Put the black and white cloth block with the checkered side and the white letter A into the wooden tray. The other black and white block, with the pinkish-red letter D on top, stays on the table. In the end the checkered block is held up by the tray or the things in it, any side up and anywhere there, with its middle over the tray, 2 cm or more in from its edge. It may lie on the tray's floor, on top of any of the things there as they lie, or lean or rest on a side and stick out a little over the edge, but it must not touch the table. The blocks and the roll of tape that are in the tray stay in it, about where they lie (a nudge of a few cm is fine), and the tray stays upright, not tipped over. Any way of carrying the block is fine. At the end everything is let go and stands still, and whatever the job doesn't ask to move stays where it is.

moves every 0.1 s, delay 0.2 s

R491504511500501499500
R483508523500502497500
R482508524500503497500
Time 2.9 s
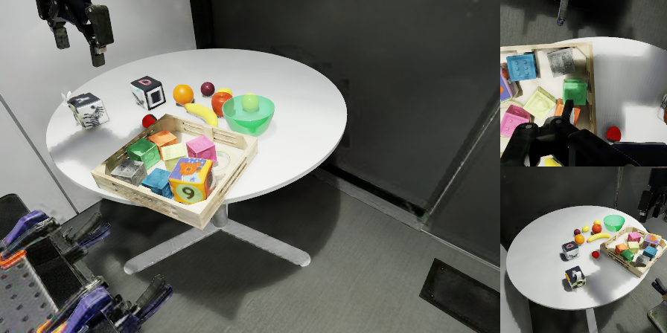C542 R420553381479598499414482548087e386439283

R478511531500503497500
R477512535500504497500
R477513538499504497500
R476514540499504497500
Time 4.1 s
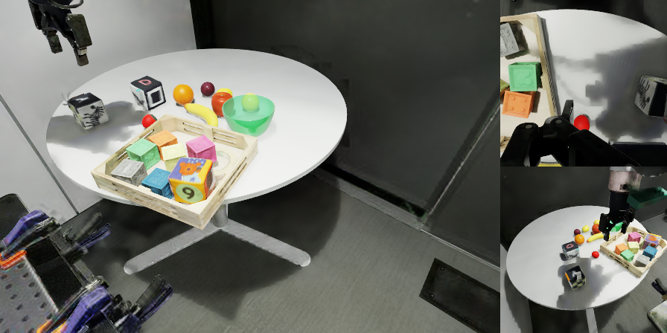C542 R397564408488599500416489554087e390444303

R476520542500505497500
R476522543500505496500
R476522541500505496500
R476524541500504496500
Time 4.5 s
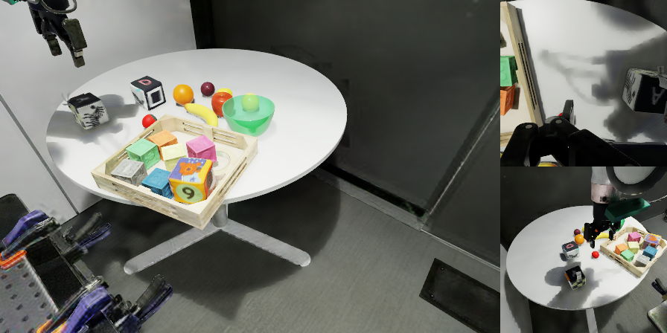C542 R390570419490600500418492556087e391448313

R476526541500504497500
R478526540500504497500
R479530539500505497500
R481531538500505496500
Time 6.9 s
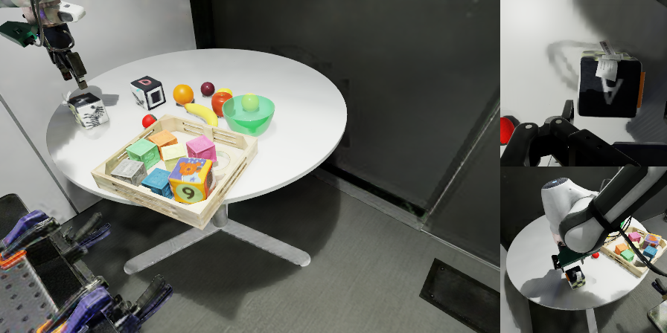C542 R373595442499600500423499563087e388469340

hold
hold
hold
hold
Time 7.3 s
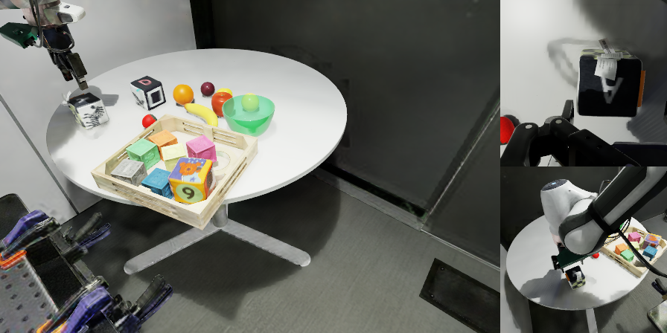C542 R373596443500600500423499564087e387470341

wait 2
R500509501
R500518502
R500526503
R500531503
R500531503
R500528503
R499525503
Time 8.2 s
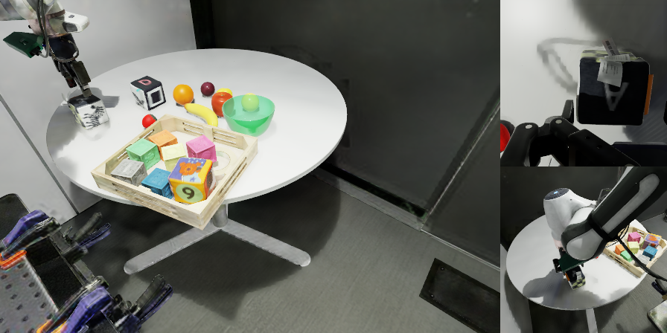C542 R373604443500600500423500564087e387473343

R499522503
R499519503
R500517503
R500511502500501499460
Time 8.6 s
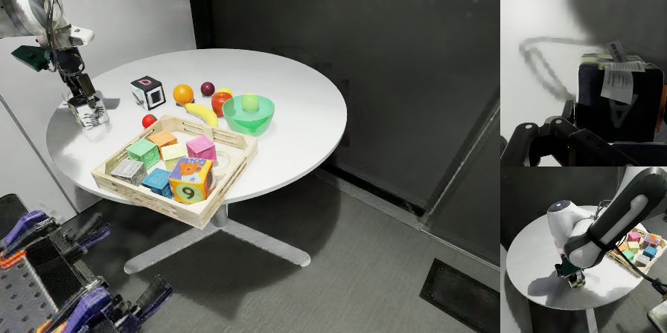C542 R373611443499600500423500563087e387478346

R500505501500501499460
R500501500500501500460
R500498499500501500460
R500499497500501500460
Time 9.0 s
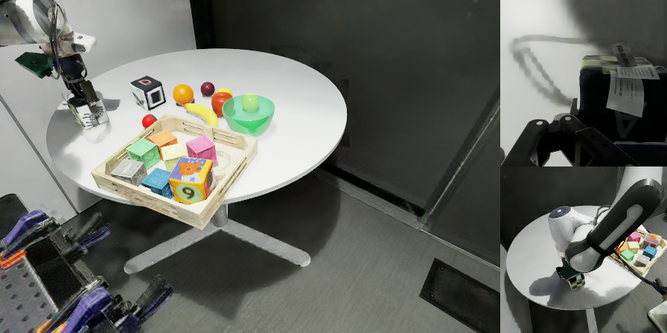C542 R373614443500600500423500564075e387480347

R500499496500500500460
R500485496
R501471496
R503449493
R506431489
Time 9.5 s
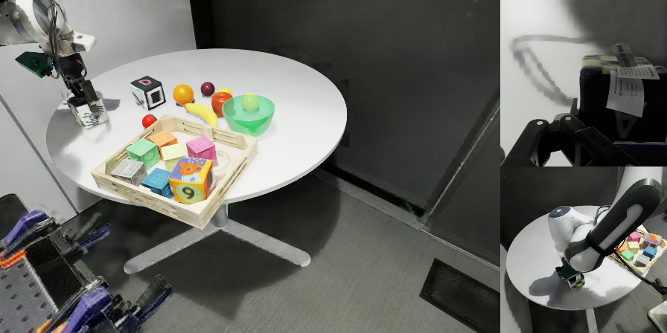C542 R373613444500600501423500564075e387478346

R516424476
R525425464497500501490
R521447462496500502490
R513470465496499503490
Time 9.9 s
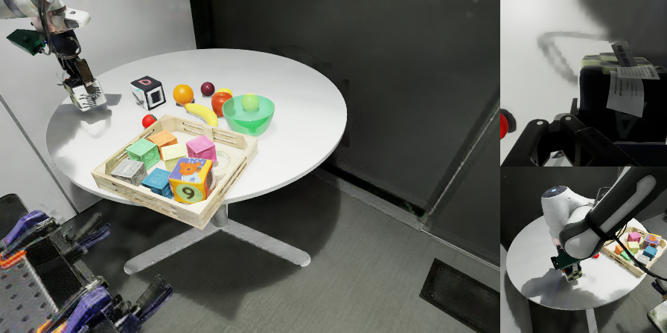C542 R377594446502600504424499565075e387471341

R503488471496498503490
R496498477496497503490
R494499481496497503490
R495497484497497503490
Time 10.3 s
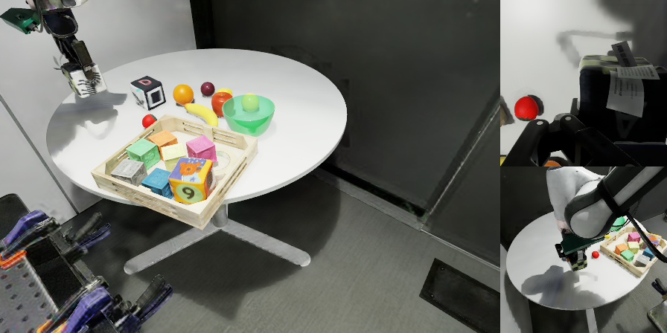C542 R381587441503600503425500566075e389464335

R497495487497498503490
R500494491
R501494495
R501497498
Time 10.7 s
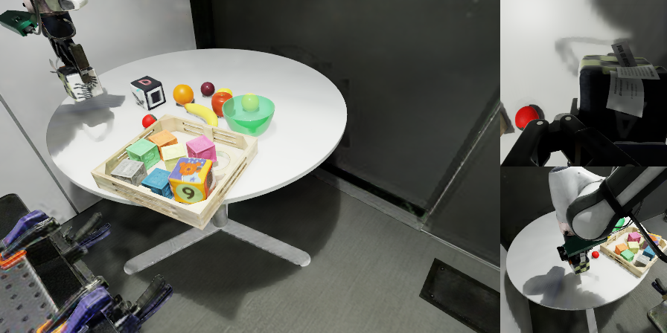C542 R380587438500600500424500564075e389463334

hold
R499502501
R499502501
R499502502
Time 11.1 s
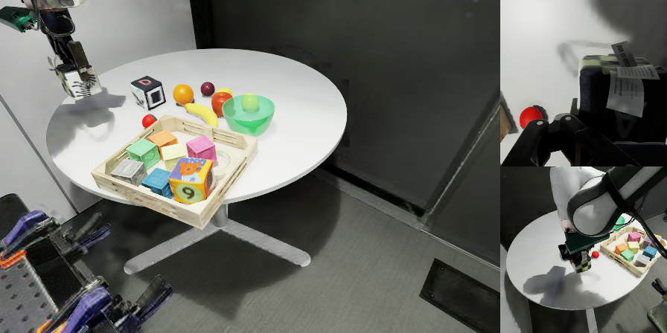C542 R380586437500600499423500564075e389462333

R500502502
R500502502
R500502502
R500502502
R500502502
R512501493
R524501484
R525500484
R531497478
R534494475
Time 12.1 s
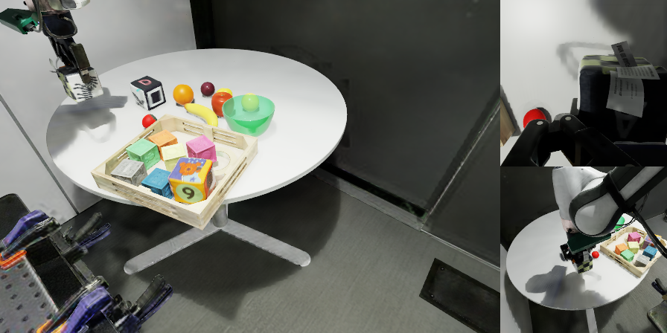C542 R384588434499600498424501565075e390461332

R537493471503499499490
R530493475504499499490
R530493474504499499490
R531493472503499500490
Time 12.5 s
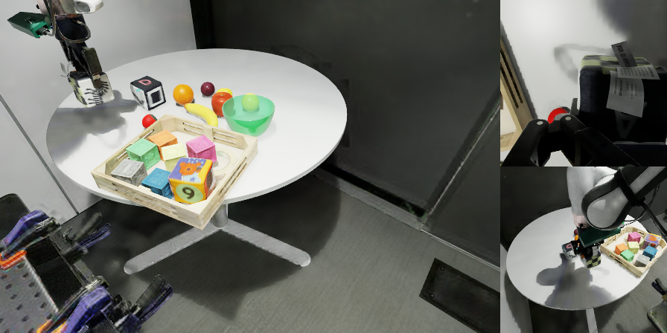C542 R394588428499600497424502565075e393458329

R535493469503499500490
R529493476503499499490
R531494475503499499490
R531494474503499499490
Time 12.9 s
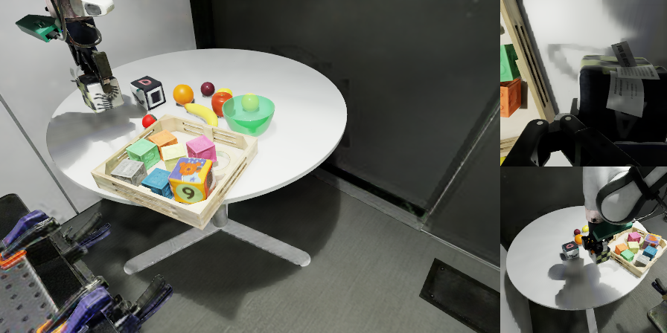C542 R403588420499600497424501565075e395455324

R535495472504499499490
R529495477504499499490
R530495476504499499490
R531496475503499499490
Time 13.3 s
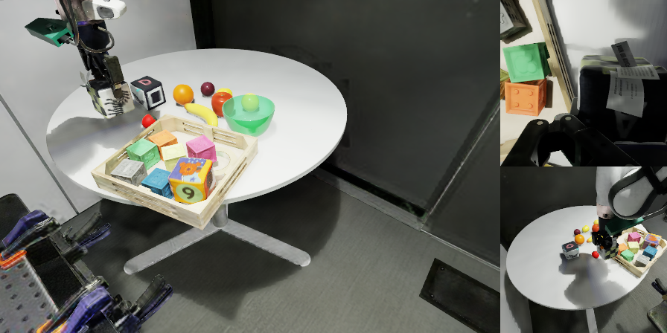C542 R413588413499600497424501565075e397452320

R535496472503499499490
R529496478503499499490
R530498477503499499490
R531500477504498499490
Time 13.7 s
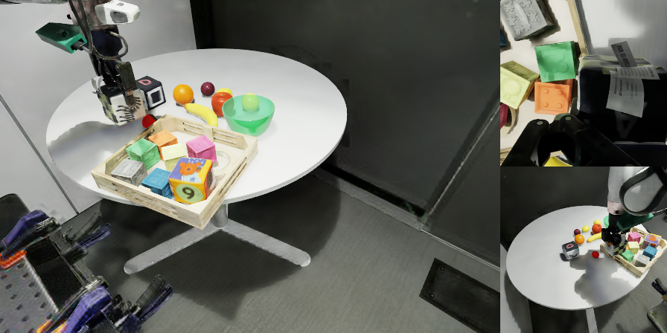C542 R422588406499600497424502565075e399451317

R534502474504498499490
R528501479503499499490
R525504481503499499490
R521505485503499499490
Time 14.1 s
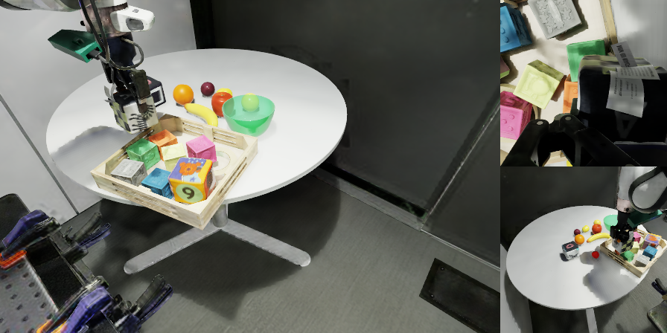C542 R431590398499600497424501565075e401450315

R519507487504499499490
R517507490503499499490
R514508493503499499490
R511509497503499499490
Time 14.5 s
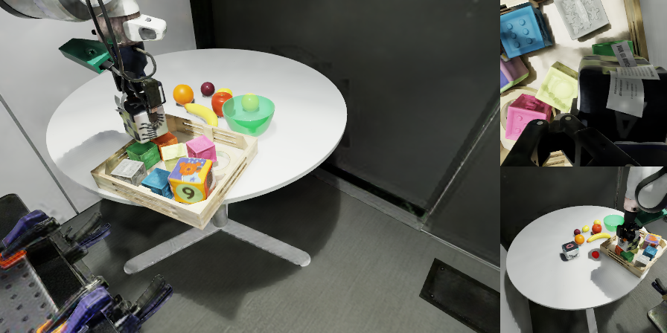C542 R437593393499600497424501565075e403450314

R508510500503499499490
R507510501503499498490
R507509502503499498490
R507509502503498498490
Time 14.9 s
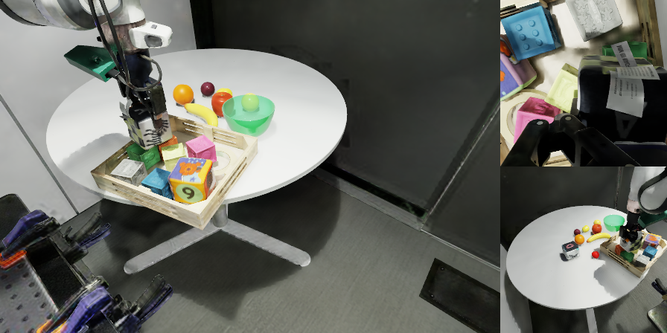C542 R439595392498600498424500565075e404450314

R506509502503498498490
R506508502502498499490
R506506503502499499490
R506503504502499498490
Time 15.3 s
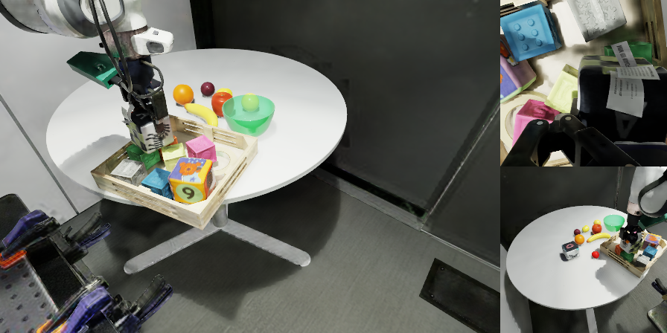C542 R439598391498600498424500565075e405451315

R506501505503499498490
R506500505503499498490
R506500505503499498490
R505501503
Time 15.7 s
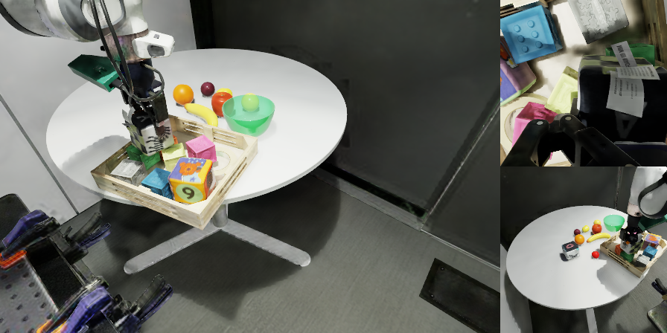C542 R439598391499600498424500565075e405451316

R503501501
hold
hold
hold
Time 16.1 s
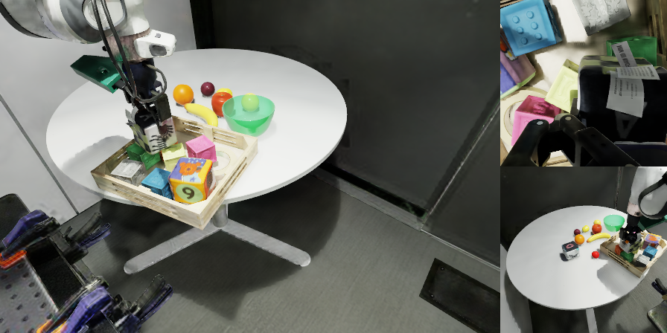C542 R440598392500600500424500565075e405452316

R500499499500499500514
R500498500500499500512
R500497500500500500512
R500495500500500500507
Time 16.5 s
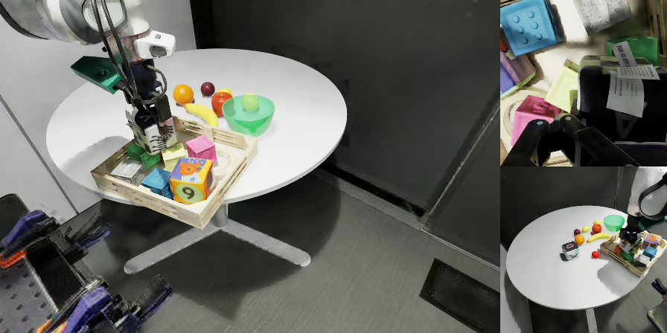C542 R440599392500600500423500564080e405452316

R500486500
R500477500
R500460499
R498446497
